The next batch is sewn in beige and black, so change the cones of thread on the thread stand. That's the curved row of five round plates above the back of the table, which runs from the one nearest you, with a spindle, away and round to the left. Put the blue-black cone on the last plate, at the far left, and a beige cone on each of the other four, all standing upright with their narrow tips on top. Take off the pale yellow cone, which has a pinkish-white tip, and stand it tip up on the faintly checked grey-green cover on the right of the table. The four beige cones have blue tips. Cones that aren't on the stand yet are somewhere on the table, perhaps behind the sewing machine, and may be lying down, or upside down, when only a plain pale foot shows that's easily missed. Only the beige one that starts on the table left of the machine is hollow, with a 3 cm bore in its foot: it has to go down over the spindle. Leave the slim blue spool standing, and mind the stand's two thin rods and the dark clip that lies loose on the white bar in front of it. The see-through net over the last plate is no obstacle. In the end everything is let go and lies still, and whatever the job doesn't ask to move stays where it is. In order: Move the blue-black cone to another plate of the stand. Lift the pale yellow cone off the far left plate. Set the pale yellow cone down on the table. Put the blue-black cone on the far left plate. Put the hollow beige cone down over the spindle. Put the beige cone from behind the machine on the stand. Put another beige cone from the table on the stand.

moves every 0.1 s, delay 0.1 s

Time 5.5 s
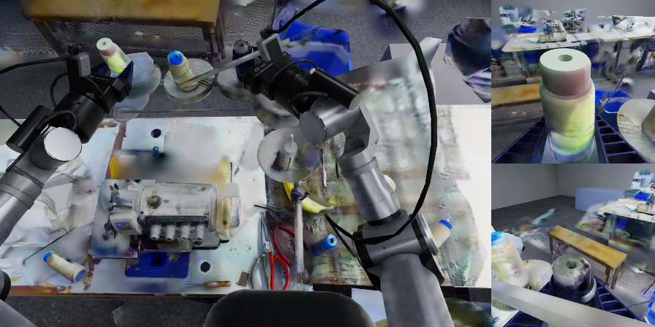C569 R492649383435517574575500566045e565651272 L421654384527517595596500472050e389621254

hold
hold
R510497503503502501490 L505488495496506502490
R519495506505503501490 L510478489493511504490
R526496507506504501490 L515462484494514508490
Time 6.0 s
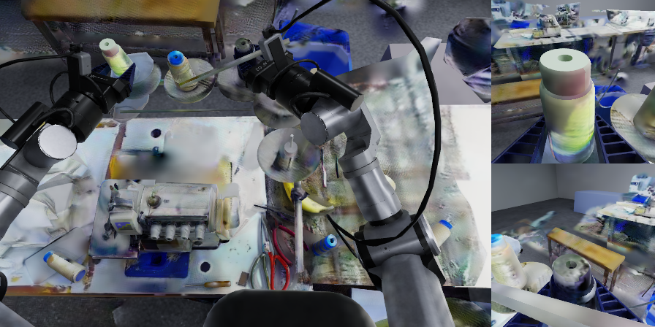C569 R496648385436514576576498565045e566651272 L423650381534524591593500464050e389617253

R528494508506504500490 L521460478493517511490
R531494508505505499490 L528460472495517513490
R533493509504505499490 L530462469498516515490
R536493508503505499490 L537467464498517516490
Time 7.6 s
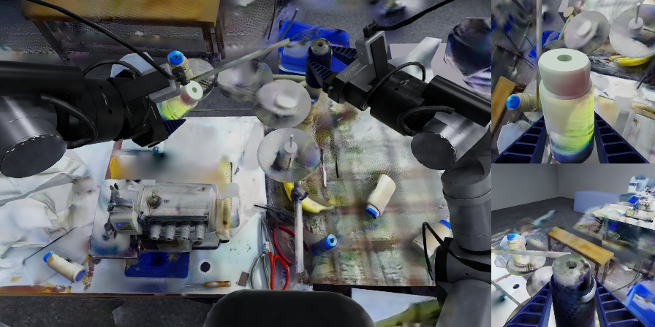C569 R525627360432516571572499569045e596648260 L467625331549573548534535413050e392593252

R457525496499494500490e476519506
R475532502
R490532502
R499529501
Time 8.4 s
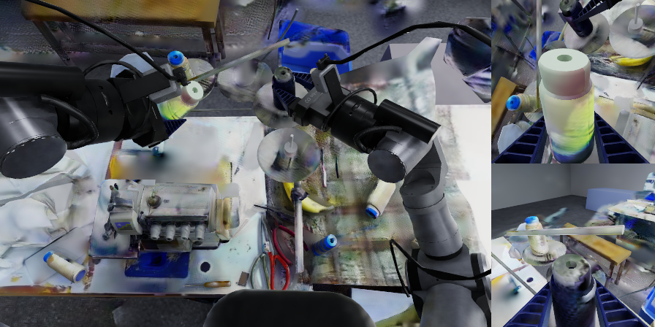C569 R514643359428517568568500573045e590657258 L467625331549573549534536413050e392593252

hold
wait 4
R500500500499501500526
R500500500499501500526
R499500499500500500522
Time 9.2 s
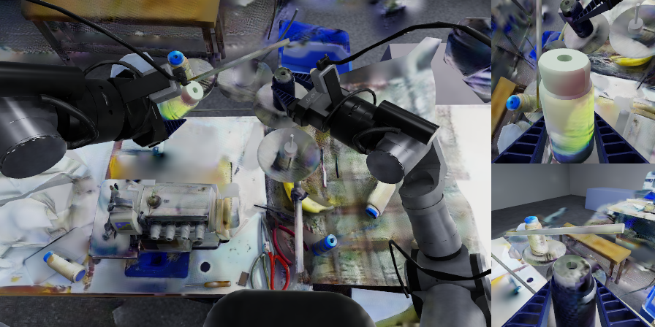C569 R514644359429517568569500572056e589657258 L467625331549573549534536413050e392593252

R500500500500500500505
hold
hold
hold
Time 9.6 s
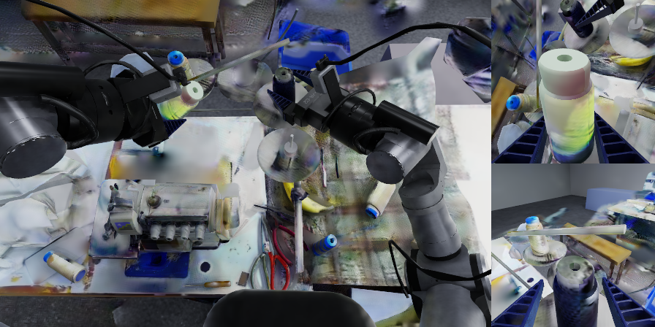C569 R514643359428517568569500573070e589657258 L467625331549573549534536413050e392593252

R502489499501499500500
R503478498502498501500
R504468498503498501500
R503467496503498501500
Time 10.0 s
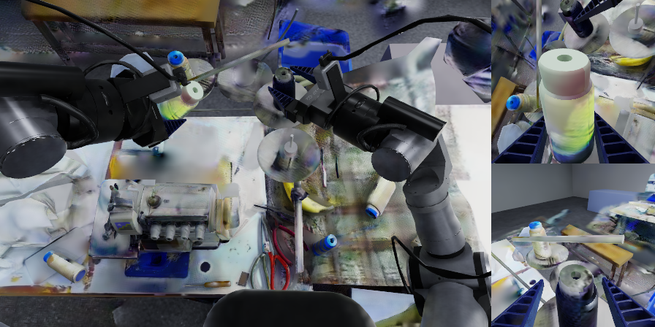C569 R514637358427516566567500574070e590655259 L467625331549573549534536413050e392593252

R497461489503495504500
R492458484502492506500
R477465473501488507500
R465473463499484508500
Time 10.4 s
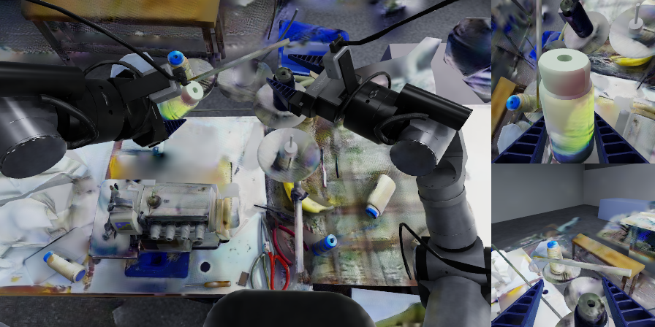C569 R510622351419508557558504581070e590652262 L467625331549573549534536413050e392593252

R458482457497481509500
R460485459498482509500
R465489464498484508500
R469491468498486507500
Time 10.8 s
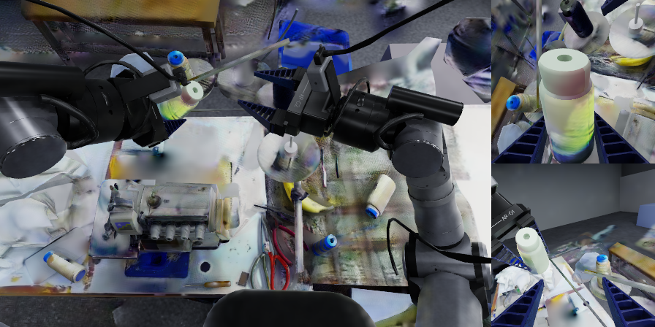C569 R494616333406499534533513593070e585653264 L467625331549573549534536413050e392593252

R474494478498489506500
R478496486497490506500
R488498494498494503500
R497499499
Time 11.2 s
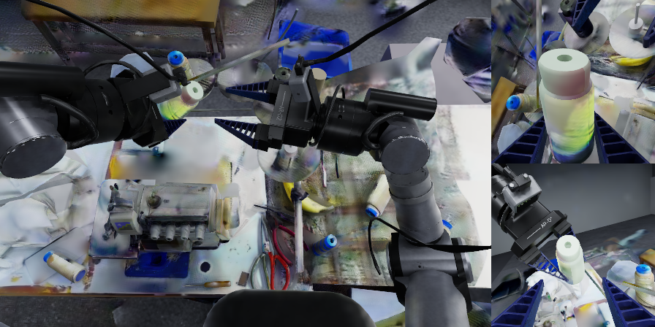C569 R486614326403493522520518596070e580655265 L467625331549573549534536413050e392593252

hold
Re496503500
Re496503500
R501499501
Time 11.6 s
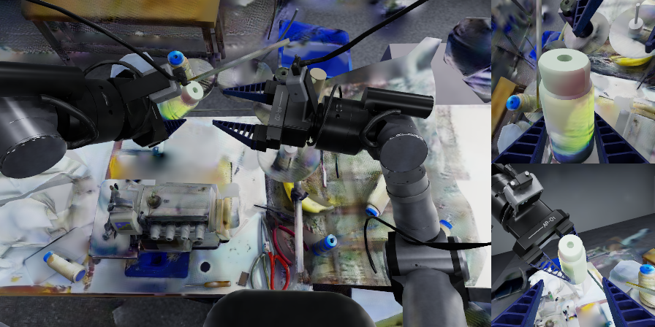C569 R485614326402493521519518596070e579655265 L467625331549573549534536413050e392593252

hold
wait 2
R486500504
R471499507
R464498505
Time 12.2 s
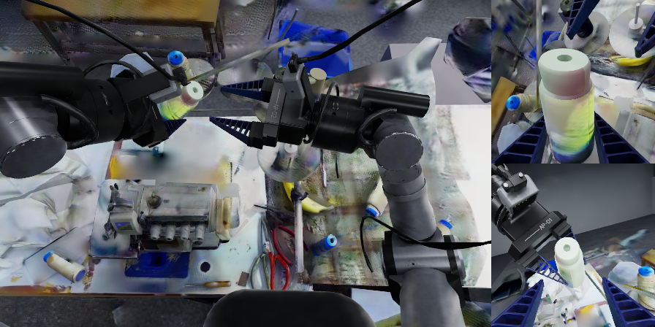C569 R480614328403493521520518596070e576655267 L467625331549573549534536413050e392593252

R467499505
R474500505
R479499504
R487499502500500500490
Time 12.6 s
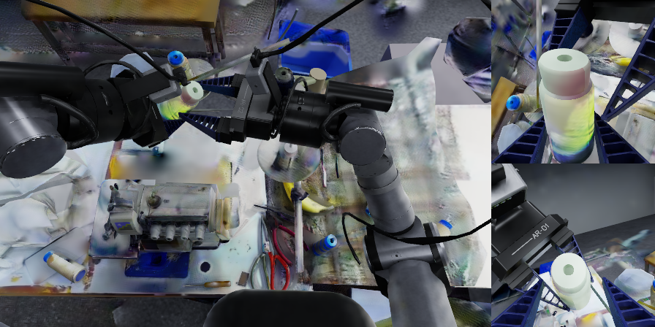C569 R469614330403493521520518596070e569653270 L467625331549573549534536413050e392593252

R492500500500500500490
R497501500500500500460
R499500499500500500460
R500500499500500500460
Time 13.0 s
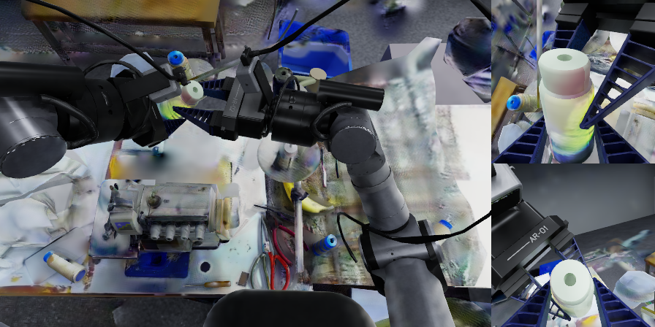C569 R468613330403493521520519596048e568653271 L467625331549572549534536413050e392593252

R500500500500500500460e505498500
R500500500500500500460e505498500
hold
hold
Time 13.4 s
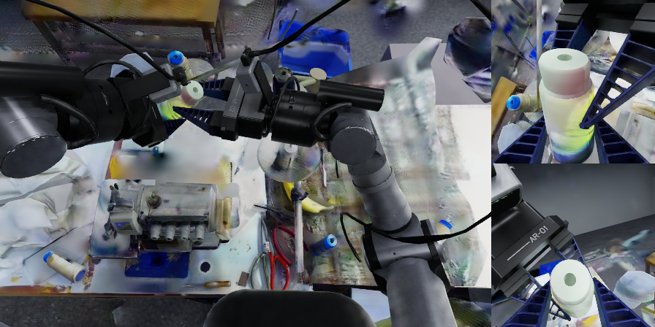C569 R468613330403493521520519596048e569652271 L467625331549573549534536413050e392593252

hold
L500500500499500500532
L500500500499500500532
L500500500500500500527
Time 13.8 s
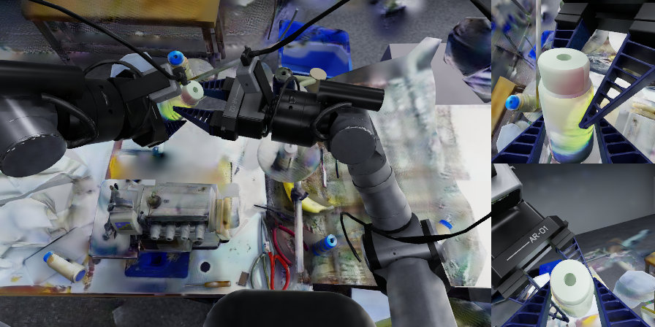C569 R468614330403493521520519596048e569652271 L467626331549573548534535413063e392593252

L500499500501500500507
hold
hold
hold
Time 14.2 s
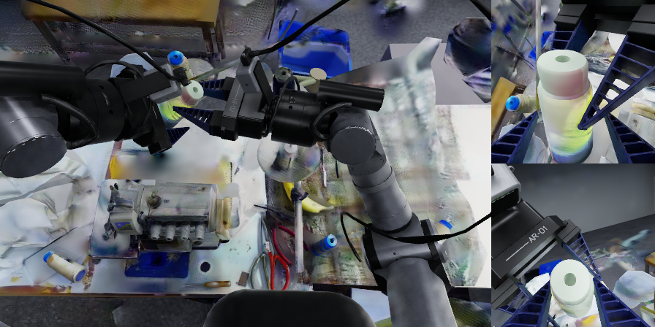C569 R468614330403493521520519596048e570652271 L467626331549573548534535413080e392593252

R510502503502502497490
R521503507503503494490
R529503510503504493490
R531502510503504493490
R541501510501504494490
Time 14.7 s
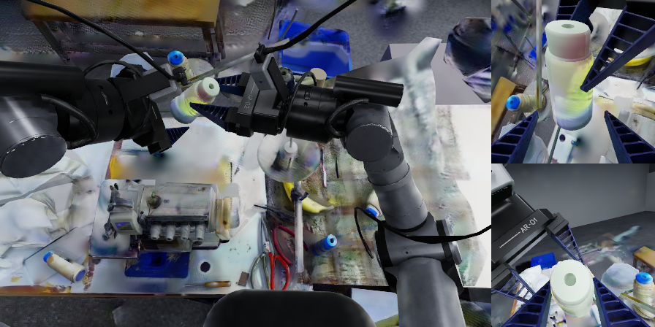C569 R476615333403500525525513596048e575650271 L467625331549573548534535413080e392593252

R551500511499505496490
R561497509496506497490
R565496504494505497490
R567491499495505496490 L512502505498496498500
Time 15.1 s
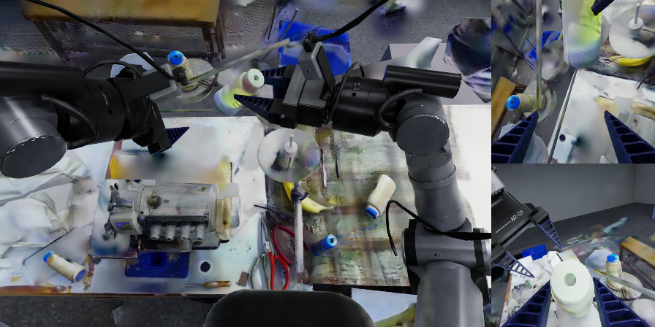C569 R501614337405508531532514594048e589645267 L467626331549573548534535413080e394593254

R567491496495506495490 L525504509495492496500
R566500497496507494490 L539507511494490494500
R565510500496508492490e525493481 L544508514493487493500
R561525504496509491490 L548509513493485493500
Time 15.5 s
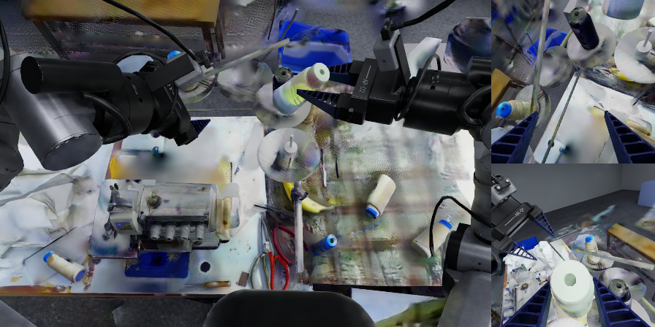C569 R527615336410520539542516589048e601640261 L481628337547572551551525418080e401594262

R557532508497510492490 L548509513493484493500
R551545511495510491490 L548509512494485492500e540508529
R547549513495509491490 L547510513494484492500e542510527
R542553513495508492490 L543511510494485493500
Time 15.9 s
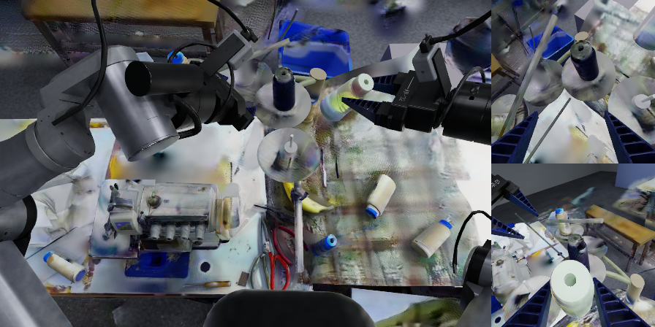C569 R548630341419533549555513582048e607640254 L500631343543571555572510432080e416595274

R539555513494508492490 L538510510496486494500
R536557512494508493490 L527510510497487495500
R535558511495508493490 L519512509497488496500
R535560509495508493490 L509508506499493498500
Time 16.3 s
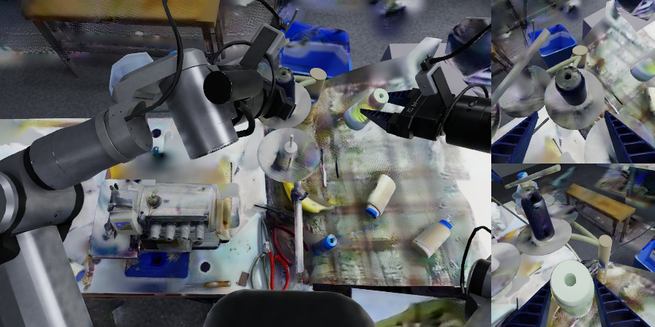C569 R562650346428544554564511576048e609643250 L511635347538571560584501445080e427596280

R534559508495508493490 L504504501
R533560507496508493490
R532560505496508493490
R529562503495507493490
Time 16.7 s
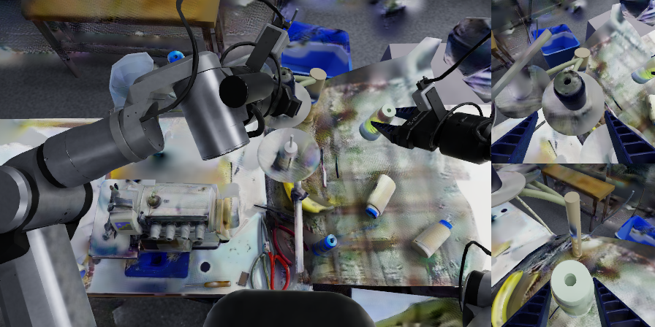C569 R578676351442555560575505566048e608648246 L512636348536571561586500449080e430597280

R525562503495507493490
R517558502496506495490
R510554500496504496490
R505544499497503497490
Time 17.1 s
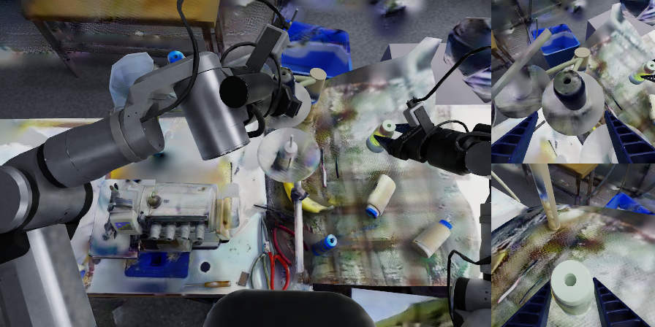C569 R586699353453563562580501560048e605653246 L512636348536571561586500449080e430597280

R501536498498502498490
R500527498
R500523498
R500513499
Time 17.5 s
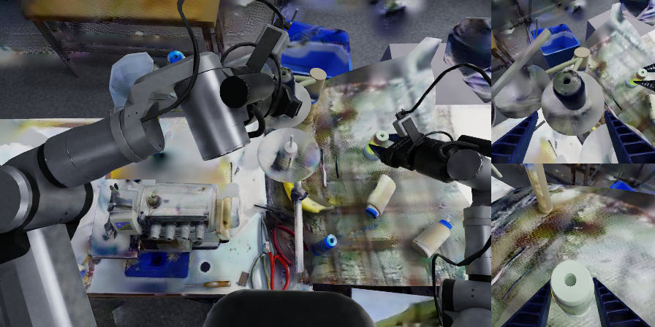C569 R587711353455564562581500559048e602656246 L512636348536571561586500448080e430597280

R498504499
hold
hold
hold
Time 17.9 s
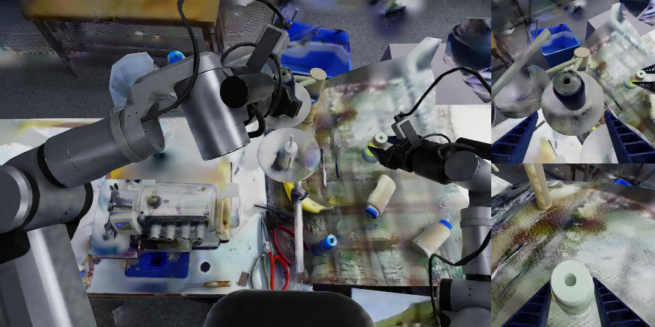C569 R586712353455564562581500559048e602656246 L512636348536571561586500448080e430597280

hold
R499501500500500500526
R499501499500500500526
R500501499500500500522
R500501500499500500505
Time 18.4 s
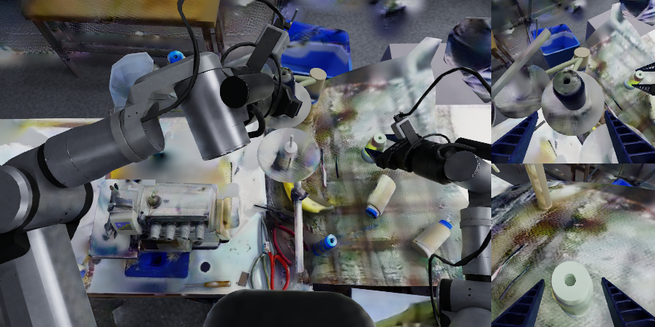C569 R586712352455564562581500559072e602656246 L512636348536571561586500448080e430597280

hold
hold
hold
R506497491497501501500 L505509509
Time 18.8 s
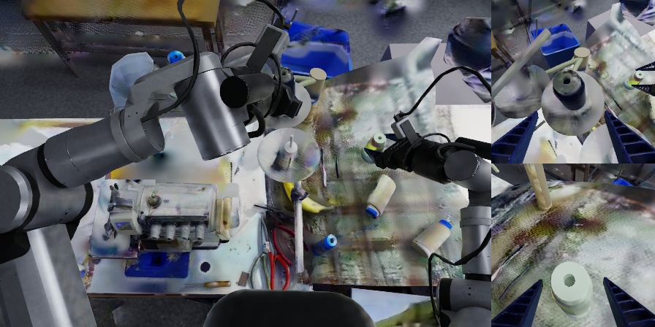C569 R586711353455565562581501559072e603656246 L512636348536571561586500448080e431598281

R512492483495502502500 L510519518
R519488478493504502500 L509526521
R521487476492504502500 L508526522
R526487469488508503500 L506521518
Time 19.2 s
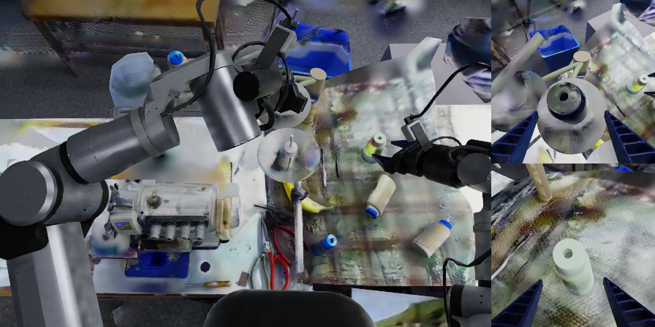C569 R592708344455569556583509555072e607653242 L517644356537570561585500448080e435601283

R531488464483512504500 L504517513
R531493466482514503500 L502510508499499500485
R529497470482517503500 L501506504499499500485
R525501470482518502500 L499502502499500500460
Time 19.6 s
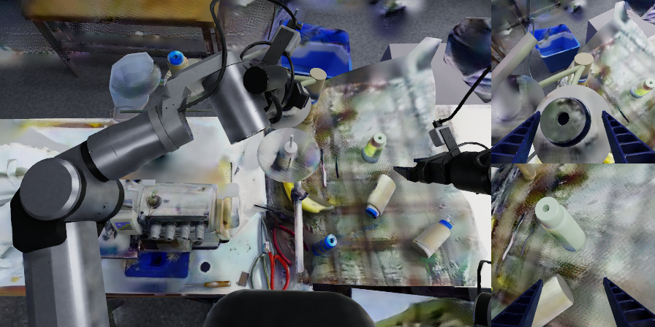C569 R603706332461579547591524534072e613647239 L519648359537571561586500448070e439604284

R524502470482518502500 L498501501500500500460
R521503470482518501500 L498501501500500500460
R521503471483519500500 L498501501500500500460
R520503472484519500500 L498495501500499500460
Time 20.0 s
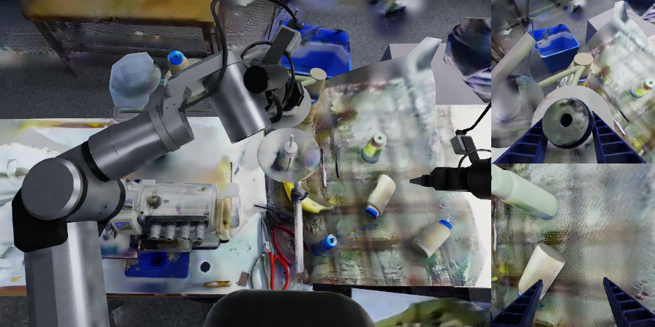C569 R614707318472591532595531496072e616642237 L519648359537571560585500448046e439603284

R519503470483520500500 L498488501500499500460
R518503469483520499500 L499478501
R518502471484520499500 L500471501
R517503470485521498500 L500480501
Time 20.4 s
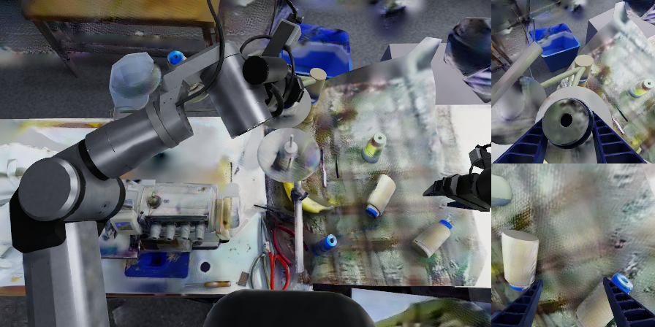C569 R621709305480597516589525461072e617639237 L518642359536571560586500448046e440602284

R515503470485521498500 L500491501e502502500
R512504472486518498500 Le501505501
R510504477488517498500
R507503484490515498500e503490502
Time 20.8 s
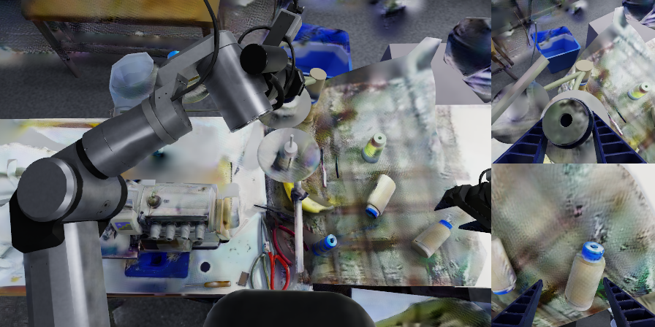C569 R626711295485599502576513436072e618638237 L518640359536571561586500449046e440601283

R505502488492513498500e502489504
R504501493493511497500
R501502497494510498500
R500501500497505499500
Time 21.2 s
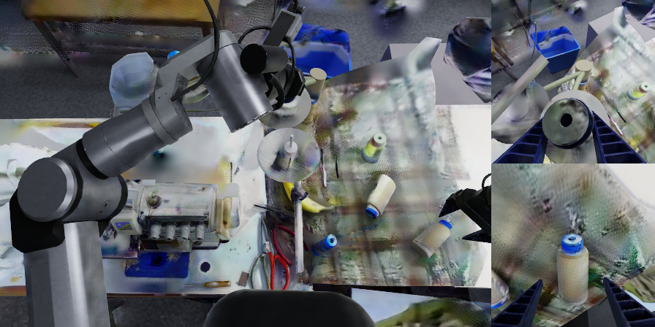C569 R628712291489599493561501421072e618636239 L518640359536571561586500449046e440601283

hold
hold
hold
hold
